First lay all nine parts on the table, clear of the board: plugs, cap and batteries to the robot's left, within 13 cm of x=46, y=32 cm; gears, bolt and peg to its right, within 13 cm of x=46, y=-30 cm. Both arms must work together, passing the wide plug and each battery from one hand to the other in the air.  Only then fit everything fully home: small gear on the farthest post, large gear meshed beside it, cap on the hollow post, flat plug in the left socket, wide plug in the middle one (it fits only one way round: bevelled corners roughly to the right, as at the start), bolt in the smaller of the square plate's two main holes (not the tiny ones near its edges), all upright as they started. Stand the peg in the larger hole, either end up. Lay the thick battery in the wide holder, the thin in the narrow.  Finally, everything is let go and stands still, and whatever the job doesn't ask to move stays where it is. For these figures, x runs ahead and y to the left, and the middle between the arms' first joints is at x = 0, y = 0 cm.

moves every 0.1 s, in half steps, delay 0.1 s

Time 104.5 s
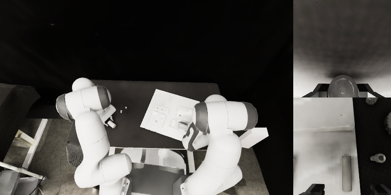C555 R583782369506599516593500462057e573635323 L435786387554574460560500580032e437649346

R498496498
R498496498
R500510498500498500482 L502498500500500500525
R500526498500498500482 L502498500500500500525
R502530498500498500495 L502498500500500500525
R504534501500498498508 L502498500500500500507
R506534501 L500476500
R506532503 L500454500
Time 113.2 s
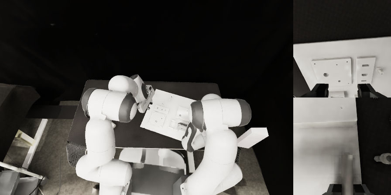C555 R583785370507599515594498465013e571637325 L510764412540590483541500591037e466639336

R448432527491458493490
R431442533489452492490
R426456539489448494490
R424468542489446494490
R425476546488446496490
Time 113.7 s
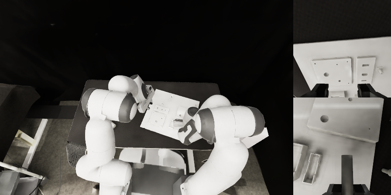C555 R572774376509599510600492495013e573630314 L510764412540590483541500591037e466639336

R429482549488448498490
R429484549489448505490
R429486549491448507490
R427490549494448511490
R427494549498450514490
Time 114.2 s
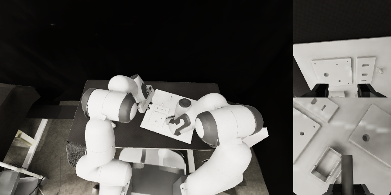C555 R559770385504600507595494530013e572630313 L510764412540590483541500591037e466639336

R425498548500450516490
R425504548502450518490
R425512548505452521490
R425516548507452523490
R427520549511454524490
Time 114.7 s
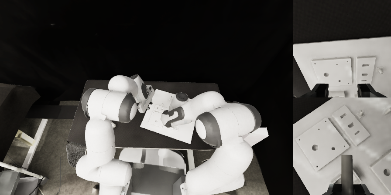C555 R546765392491599509580502560013e573631315 L510764412540590483541500591037e466639336

R427522551515456524490
R429522551517458526490
R427522551519458527490
R427522551521460527490
R427522551523460527490
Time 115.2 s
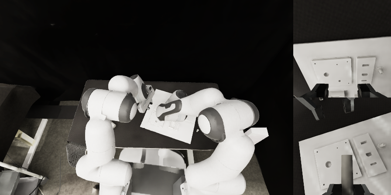C555 R534764400474596513556504583014e577634322 L510764412540590483541500591037e466639336

R427524545519468525490
R432526539515478522490
R439526534510486517490
R446524527506494513490
R453522522503498508490
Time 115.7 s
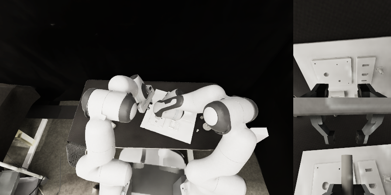C555 R525764406463591517541500591014e583639329 L510764412540590483541500591037e466639336

R459522517501500506490
R462522513
R464524511
R466526512
R468528514
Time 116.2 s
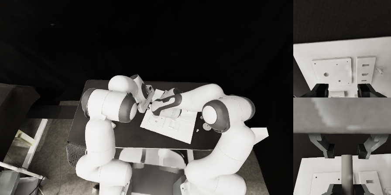C555 R520763408461590517539499592014e582640331 L510764412540590483541500591037e466639336

R472528510497506504490
R477528507497506504490
R483528506497506504490
R485528504498506502490
R485528504498506502490
